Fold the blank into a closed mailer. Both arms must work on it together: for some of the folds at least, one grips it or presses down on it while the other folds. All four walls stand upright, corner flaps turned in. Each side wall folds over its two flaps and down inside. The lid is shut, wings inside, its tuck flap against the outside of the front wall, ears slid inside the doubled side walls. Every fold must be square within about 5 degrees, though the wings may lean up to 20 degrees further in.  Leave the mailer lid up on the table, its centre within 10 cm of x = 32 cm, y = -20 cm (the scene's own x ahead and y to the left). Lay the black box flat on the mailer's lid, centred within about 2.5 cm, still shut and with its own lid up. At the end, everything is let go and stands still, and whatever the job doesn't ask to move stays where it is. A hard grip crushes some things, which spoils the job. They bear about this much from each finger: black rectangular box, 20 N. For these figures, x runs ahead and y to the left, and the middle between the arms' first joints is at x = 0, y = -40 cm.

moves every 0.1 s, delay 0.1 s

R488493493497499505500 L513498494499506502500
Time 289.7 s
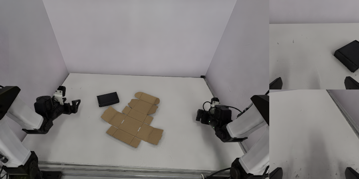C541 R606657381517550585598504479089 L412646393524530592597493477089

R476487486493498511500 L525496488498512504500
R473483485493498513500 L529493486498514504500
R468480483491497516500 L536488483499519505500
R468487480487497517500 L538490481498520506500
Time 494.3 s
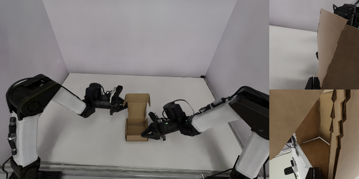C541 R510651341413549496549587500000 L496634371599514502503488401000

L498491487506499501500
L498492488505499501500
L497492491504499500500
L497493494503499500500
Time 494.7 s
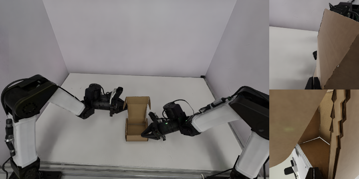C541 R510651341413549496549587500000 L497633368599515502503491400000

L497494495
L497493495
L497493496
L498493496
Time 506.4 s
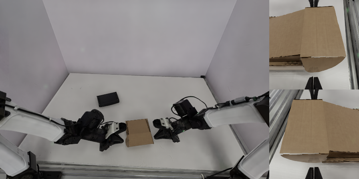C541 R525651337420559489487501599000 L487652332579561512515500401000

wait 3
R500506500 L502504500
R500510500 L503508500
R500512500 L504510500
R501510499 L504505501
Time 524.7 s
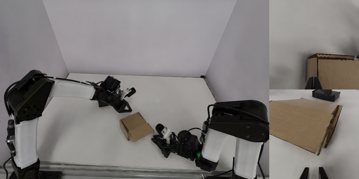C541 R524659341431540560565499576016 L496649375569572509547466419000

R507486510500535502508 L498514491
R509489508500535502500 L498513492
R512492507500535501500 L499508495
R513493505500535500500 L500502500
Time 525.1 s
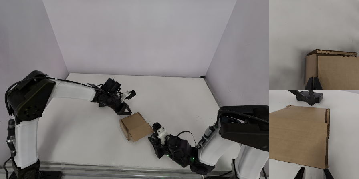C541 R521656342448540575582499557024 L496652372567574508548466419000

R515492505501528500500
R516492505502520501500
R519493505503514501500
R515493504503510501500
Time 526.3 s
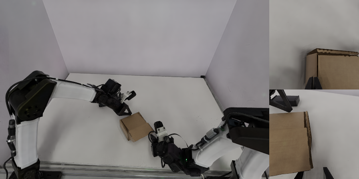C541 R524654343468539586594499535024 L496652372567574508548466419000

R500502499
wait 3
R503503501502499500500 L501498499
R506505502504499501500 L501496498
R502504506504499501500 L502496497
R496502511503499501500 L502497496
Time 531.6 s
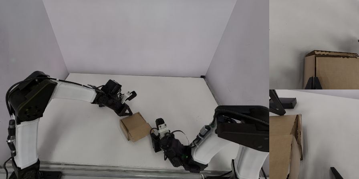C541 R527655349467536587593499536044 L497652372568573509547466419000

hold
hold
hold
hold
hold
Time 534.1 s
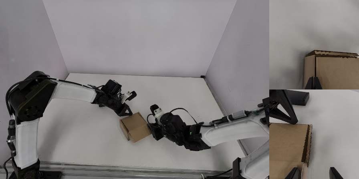C541 R522646355457554572585498552044 L497652372568573509547466419000

R488496506502499504500
R489497505502499504500
R490500504502499504500
R492500503501499503500
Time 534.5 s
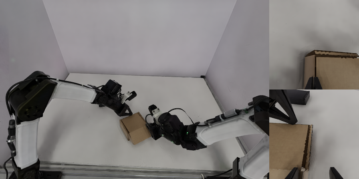C541 R520648356456553572585498553044 L497652372568573509547466419000

R494501503501500503500
R496502502
R497505502
R498508501
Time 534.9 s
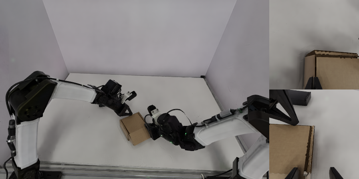C541 R519648357455552572584499554044 L497652372568573509547466419000

R499506500
R499503500
hold
hold
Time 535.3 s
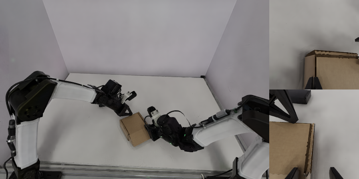C541 R519650357455552572584499554044 L497652372568573509547466419000

hold
hold
hold
hold
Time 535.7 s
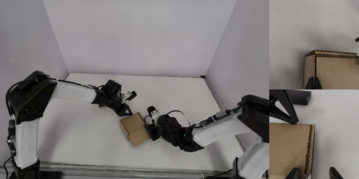C541 R519650357454552572584500554044 L497652372568573509547466419000

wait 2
R503497494
R506494488
R509498482501500501500
R511502478502500501500
R510504477503501502500
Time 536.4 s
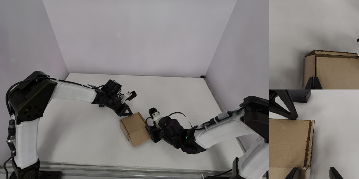C541 R522652352455553572584498554044 L497652372568573509547466419000

R508502480504501504500
R504494489505502506500
R499496499504502506500
R495498506503503505500
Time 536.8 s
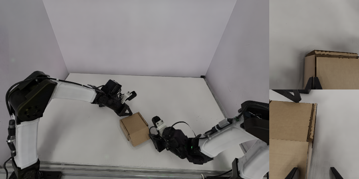C541 R525655347454551573584498555044 L497652372568573509547466419000

R494501506502502504500
R495503506502502502500
R493500507502501503500
R493499508502501503500
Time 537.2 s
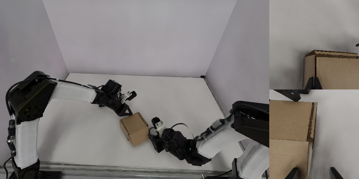C541 R524658347454551573584498554044 L497652372568573509547466419000

R493499509502501503500
R492497511502501503500
R491496512502501503500
R490494510502500503500
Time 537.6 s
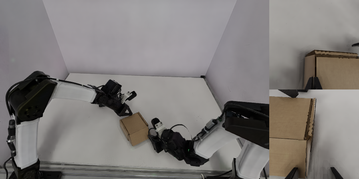C541 R524661349455551574585498553044 L497652372568573509547466419000

R489491508502499503500
R490490506502499503500
R490491506502499503500
R491491506
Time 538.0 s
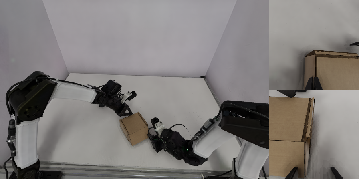C541 R524661349455550574585499553044 L497652372568573509547466419000

R491491505
R493493504
R495495502
R498498501
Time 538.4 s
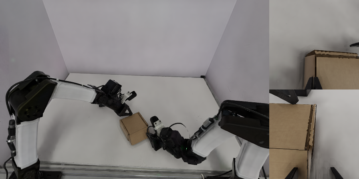C541 R522659351453548574585500553044 L497652372568573509547466419000

hold
hold
hold
R499501503
R498503505
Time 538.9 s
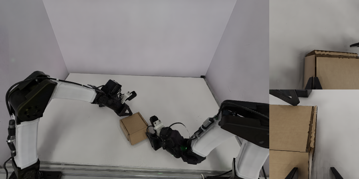C541 R521659351453548574584500554044 L497652372568573509547466419000

R498503505
R497504504
R497504504
R496503506
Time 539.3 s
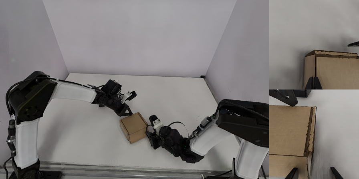C541 R521659353453548574585500553044 L497652372568573509547466419000

R496503507
R497502505
R498502502
hold
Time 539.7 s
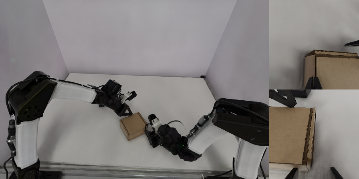C541 R520660354454548574585500553044 L497652372568573509547466419000

hold
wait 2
R501496495502494501500
R503492489504488503500
R503489490504482504500
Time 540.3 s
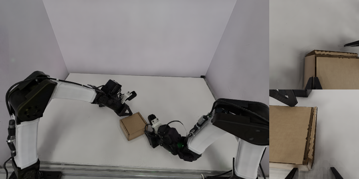C541 R519660354451547573583499556044 L497652372568573509547466419000

R502488492503478503500
R497483497503475503536
R493480496502473503536
R490485493502472502523
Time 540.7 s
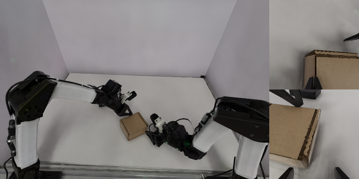C541 R521658356438545564572500569079 L497652372568573509547466419000

R488492490501472501500
R485497490500472500500
R483497493499472500500
R483499494499473500500
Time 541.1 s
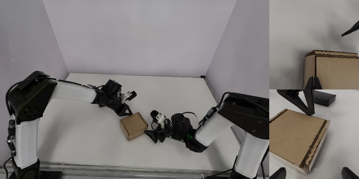C541 R519654357424542550555499583080 L497652372568573509547466419000

R486504492498474498500
R490508488497479497500
R490507489497484498500
R490506489497487498500
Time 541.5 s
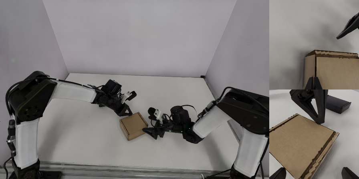C541 R516653358416541536539499592080 L497652372568573509548466419000

R490507491497489498500
R491507493497491498500
R494506494497493498500
R497506494497496498500
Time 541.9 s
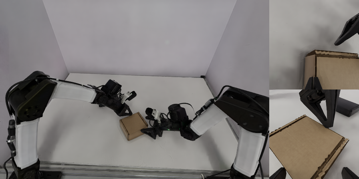C541 R513654358414542529531499595080 L497652372567573509548466419000

R499505495497497498500
R500504496497498499500
R500504495497498499500
R500504495497498499500
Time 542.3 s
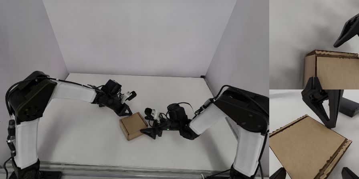C541 R512654358414542528530499595080 L497652372567573509548466419000

R500504496498499499500
R500503496
R500502497
R500502498
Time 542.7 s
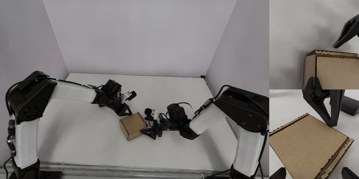C541 R513655357414543527530500595080 L497652372567573509548466419000

R500501498
R500501498
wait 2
R498500497
R495501495
R495500495
R495500496
R496500498
R497500500
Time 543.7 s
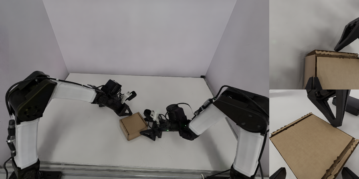C541 R511655355413544525528501596080 L497652372567573509548466419000

R497500501
R497500501
R497499501
R497499501
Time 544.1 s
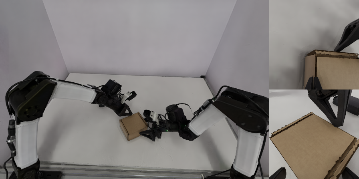C541 R511656355414544525528501596080 L497652372567573509548466419000

R497498501
R497498501
R498498501
R498498501
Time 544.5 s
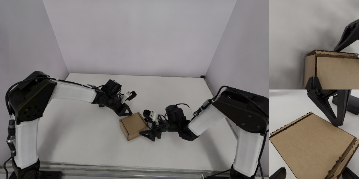C541 R511656355414544526530501595080 L497652372567573509548466419000

R498498501
R498498501
R499498501
R499497500
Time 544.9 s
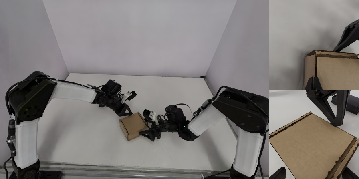C541 R511656355414544527530501595080 L497652372567573509548466419000

R499498500
R499498500
R499498500
R499498500
R499498500
R499498500
R499498500
R499498500
R499498500
R499498500
R499498500
R499498500
R499498500
R499498500
R499498501
R499498501
R499498500
R498498500
R497498499
R497498499
R497498499
R497498499
R497498499
R498499500
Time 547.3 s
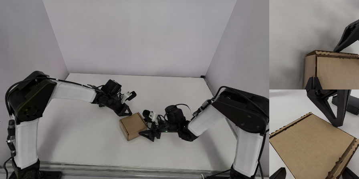C541 R510656355414544527530500595080 L497652372567574509548466419000

R498499500
R498498500
hold
hold
L502501501
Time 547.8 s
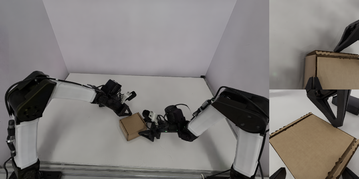C541 R510655355414544527530501595080 L496652372567574509548466419000

L502500501
L502500500
L502500500
L503501500
L503501500
L503501500
R504501501 L503500500
R507501503 L503500500
R507501503 L501489500
R506501503 L499476500
R506501502 L491472507505504504500
R508504502 L487468517511507509500
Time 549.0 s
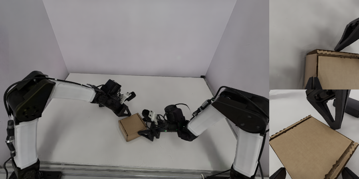C541 R509654355412541525528501596080 L494653370563577506550466420000

R510508504499502497500 L485464527517510512500
R511509504498503496500 L484460536522511512500
R511510503498503496500 L483459542525511512540
R510510502498502496500 L482462542525511512540
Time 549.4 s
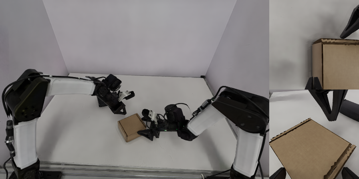C541 R509653355412541525527500596080 L486648373548587507546481413010

R507510501498502497500 L479469545520510509540
R504510500498502497500 L476476550515508505521
R501510499498501497500 L474482553511506502516
R499511499498501498500 L473489553508505501507
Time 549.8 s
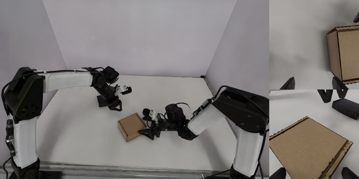C541 R510654356413541526528500596080 L476644381537592511541495409059

R497511500498501498500 L476491550507506501500
R496512500498501498500 L479489549507507499500
R488509503 L479487550507507499529
R481505505 L477488550507507499529
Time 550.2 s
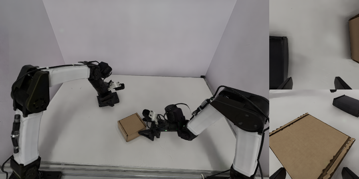C541 R510656356413543526528500596080 L465646391531595507539495408070

R476504506 L477489549507507499518
R471505505 L476491548506507499500
R468508504497501498500 L475491547506506500500
R467510506496502498500 L475492547506506500500
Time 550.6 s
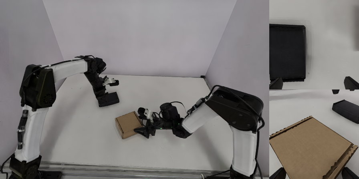C541 R502654359413541526528498596080 L456646401527596504535494407088

R463510507496502498500 L484491537507505499500
R459511507496503497500 L493490527508504498500
R468511505496503497500 L502489519508503497500
R467512504495503497500 L507488520509503495500
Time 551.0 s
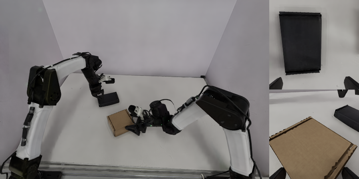C541 R489654363412540526527497596080 L450647404523597500533492406088

R466513505495503497500 L508487523510502495500
R470513505495503497500 L509487524511501494500
R466512504496502497500 L508489522510501495500
R465513504495502497500 L506494517508500495500
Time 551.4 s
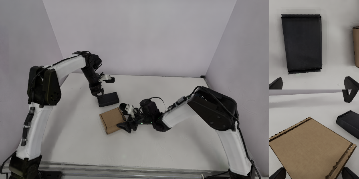C541 R480654366413541526528498596080 L450646407524597503531495405088

R469513504496502497500 L505495514506500496500
R473514502495502497500 L504496510504500497500
R479515499495502497500 L502497506
R484513498495502497500 L500499503
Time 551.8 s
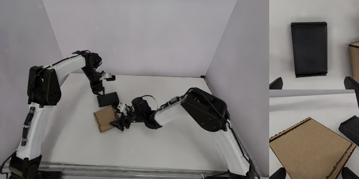C541 R471654369413541526528498596080 L452644410528596508530500405088

R490513496496502497500
R509511491496502497500 L499503498
R523509487496502498500 L499503498
R537505484497502498500 L500502498
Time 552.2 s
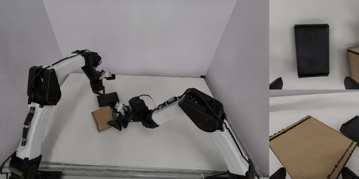C541 R472658368414544526528499596080 L452644411528596509531500405088

R542491483 L500501498
R538473491501501505500 L500500498
R525468497503500507500 L500500498
R520473497503500507500 L500499498
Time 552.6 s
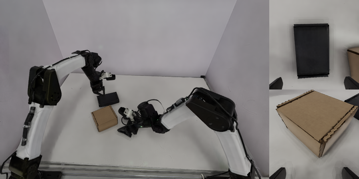C541 R485658363416548526530502595080 L452645411528596508531499405088

R518483493502499505500 L500500498
R519489490501498503500 L499500498
R517488492501499503500
R513485495502499503500
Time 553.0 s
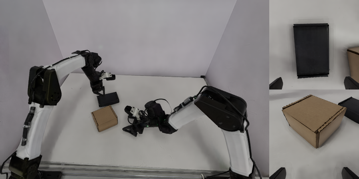C541 R491656361416547526530502595080 L452645410528596508531499405088

R511486495502499503500
R509488495502499503500
R509490495502499502500
R509491495
